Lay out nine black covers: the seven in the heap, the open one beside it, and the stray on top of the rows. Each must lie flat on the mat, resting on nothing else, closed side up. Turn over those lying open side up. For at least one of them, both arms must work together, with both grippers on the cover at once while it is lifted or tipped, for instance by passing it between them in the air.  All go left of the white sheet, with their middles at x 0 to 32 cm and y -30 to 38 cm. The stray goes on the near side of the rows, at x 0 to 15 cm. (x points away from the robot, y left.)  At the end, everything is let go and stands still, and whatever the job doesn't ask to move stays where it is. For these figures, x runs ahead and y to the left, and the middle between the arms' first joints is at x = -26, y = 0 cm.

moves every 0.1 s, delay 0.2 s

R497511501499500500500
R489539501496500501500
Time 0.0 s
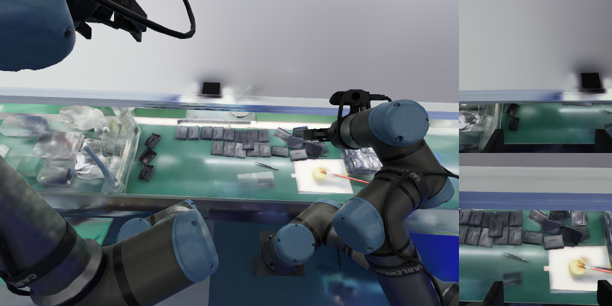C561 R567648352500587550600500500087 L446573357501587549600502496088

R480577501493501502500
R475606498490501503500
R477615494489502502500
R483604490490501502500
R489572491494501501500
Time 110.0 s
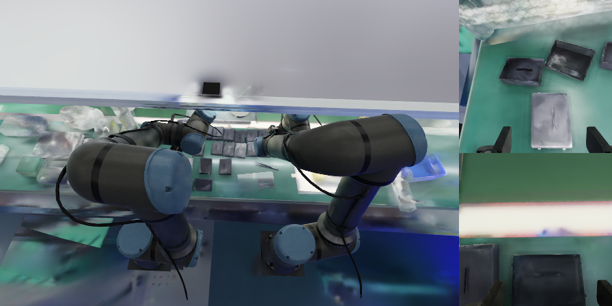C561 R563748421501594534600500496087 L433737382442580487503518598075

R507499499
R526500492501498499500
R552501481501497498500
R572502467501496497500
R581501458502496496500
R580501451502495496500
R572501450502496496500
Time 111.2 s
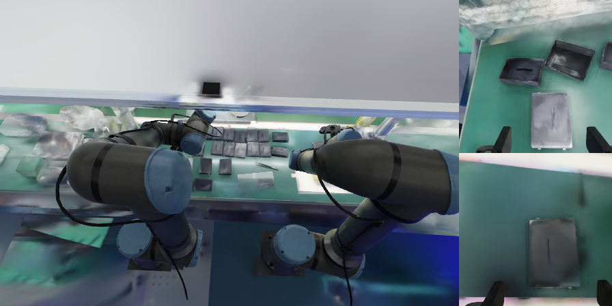C561 R608748394506592538599491505087 L433737382442580487503518598075

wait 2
R500502505500500500494
R500503510500500500494
R501503515500500500488
R501503516500500500493
R502505516500500500488
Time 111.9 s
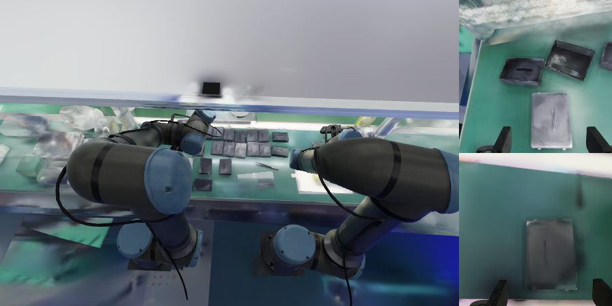C561 R608749397506592538599491505081 L433737382442580487503518598075

R501507515500500500494
R501505510500500500494
R500506507
R501508505
R501508505
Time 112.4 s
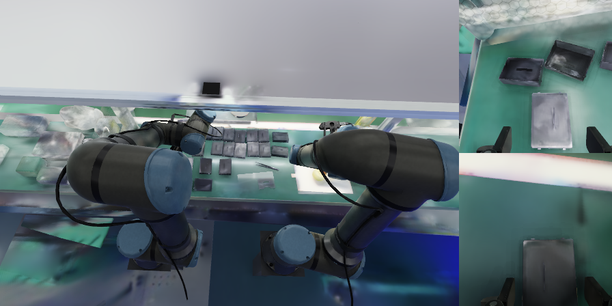C561 R609750402506592538599491505069 L433737382442580487503518598075

R501507504
R500507503
R500506502
R500503502
R501501501500500500478
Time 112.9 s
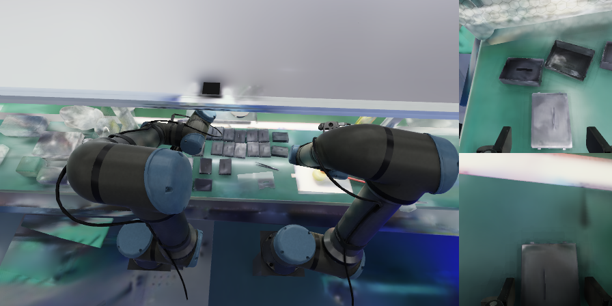C561 R609754404506592538599491505069 L433737382442580487503518598075

R501501501500500500478
R500501500500500500479
R500500501500500500492
R500496499500500500492
R500492498500500500492
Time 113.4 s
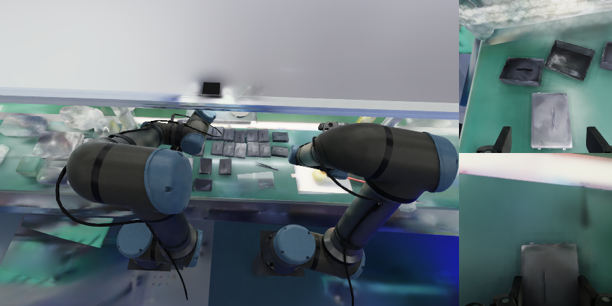C561 R609754404506592538599491505054 L433737382442580487503518598075

R499487496
R499486495
R499486493
R499486493
R500491495
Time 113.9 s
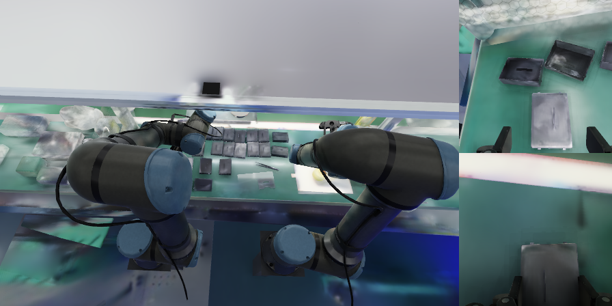C561 R609749402506592538599491505054 L433737382442580487503518598075

R500495497
hold
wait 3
R494500501500498500490
R479499504500494500490
R456498507500488500490
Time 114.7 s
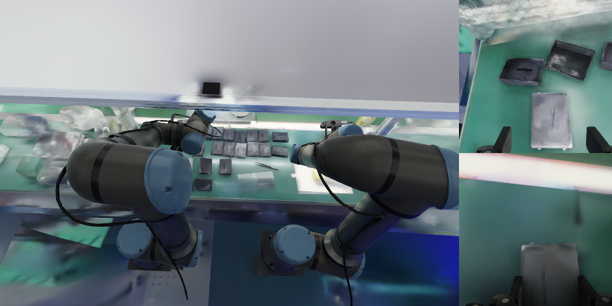C561 R609747401506592538599491505054 L433737382442580487503518598075

R433497508500481500490
R413497505499475500490
R399497498500470500490
R388497488500467500490
R384497477500464500490
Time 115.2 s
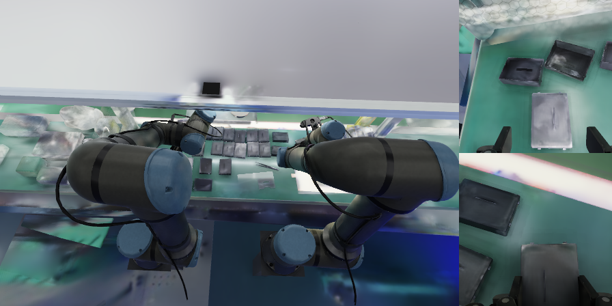C561 R578746404494593537593492535054 L433737382442580487503518598075

R383497466500462500490
R388499454500461500490
R396500444500461500490
R407500438500463500490
R421500435500465500490
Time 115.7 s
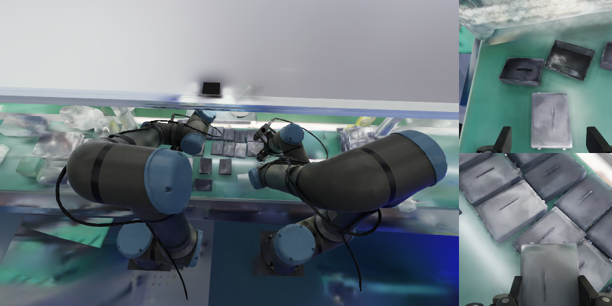C561 R527745388474593528558492581054 L433737382442580487503518598075

R436501436500468500490
R449501441501471500490
R462502449500476500490
R474502461500482501490
R485501476500489501490
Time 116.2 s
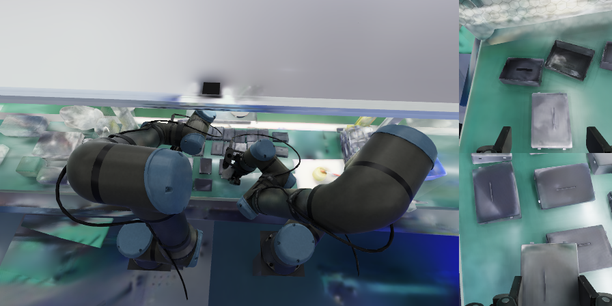C561 R500746364465593514517491598054 L433737382442580487503518598075

R494500489500495500490
R498499497
hold
hold
hold
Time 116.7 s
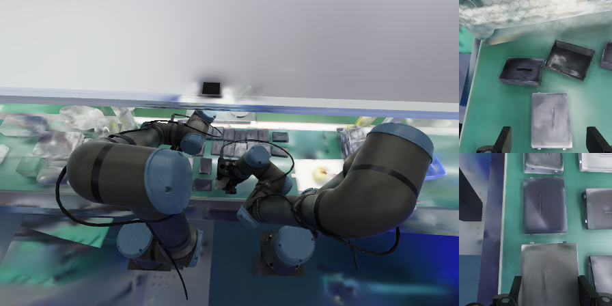C561 R494746355463593509503492600054 L433737382442580487503518598075

R499504501
R499508501
R499513501
R499514500
R499512500
R500510500
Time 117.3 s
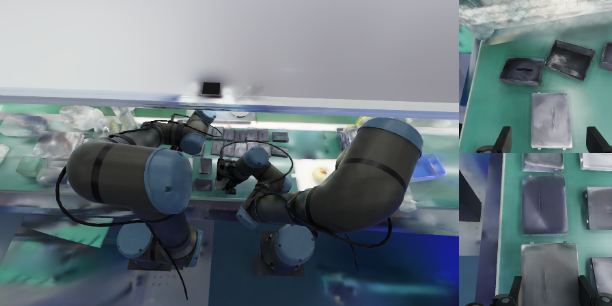C561 R494749356463592509503491600054 L433737382442580487503518598075

R500508500
R500508500
R500505499
R501503499
R501501499500500500514
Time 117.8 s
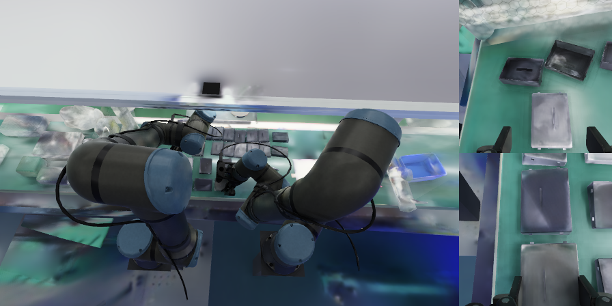C561 R493753356463592509503491600054 L433737382442580487503518598075

R501501500500500500514
R501501500500500500514
R501501500500500500505
R501496500
R501492500
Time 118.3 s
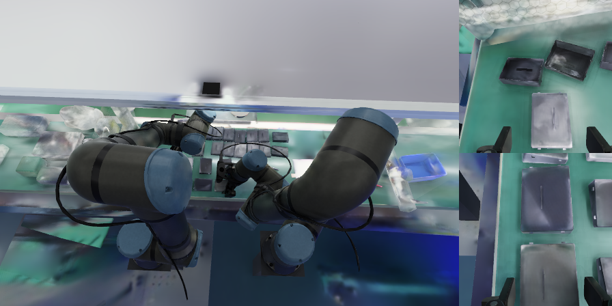C561 R494753356463592509503491600068 L433737382442580487503518598075

R502488500
R501487500
R502485499
R502484499
R502484500
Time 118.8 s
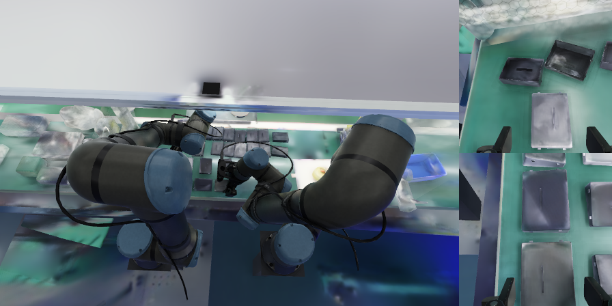C561 R495749355463593509503492600068 L433737382442580487503518598075

R502485500
R501485500
R502484500
R502484500500500500505
R502484500500500500505
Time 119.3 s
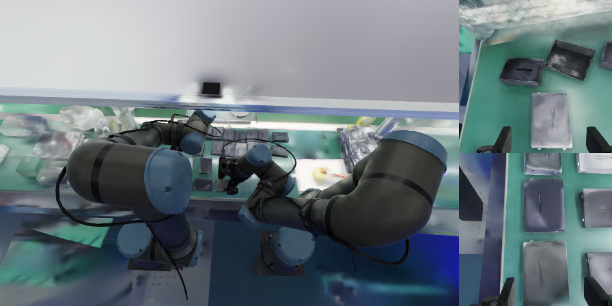C561 R496742355463593509503492600068 L433737382442580487503518598075

R501485500500500501506
R501485500
R501491500
R500495500
hold
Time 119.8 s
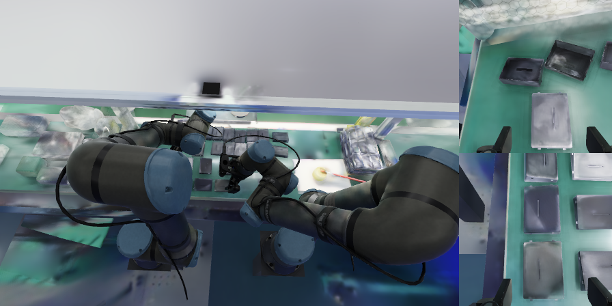C561 R497736355463592509503492600074 L433737382442580487503518598075

hold
hold
hold
hold
hold
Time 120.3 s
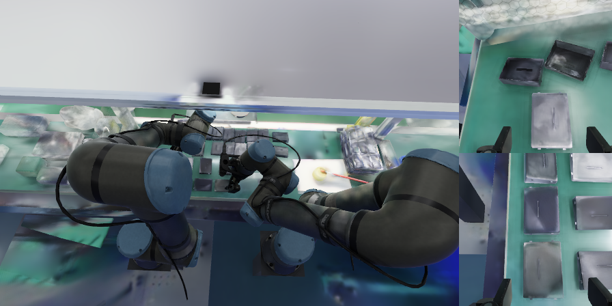C561 R497736355463592509503492600074 L433737382442580487503518598075

hold
hold
hold
hold
hold
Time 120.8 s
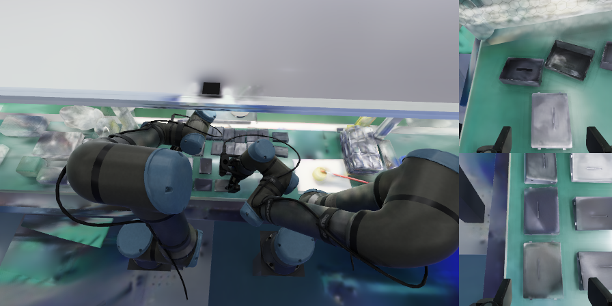C561 R497736355462592509503492600074 L433737382442580487503518598075

hold
hold
hold
hold
hold
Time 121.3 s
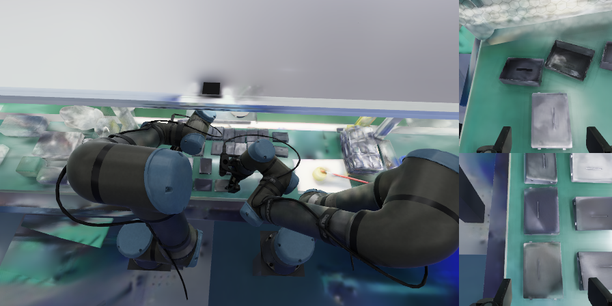C561 R497736355462592509503492600074 L433737382442580487503518598075

done
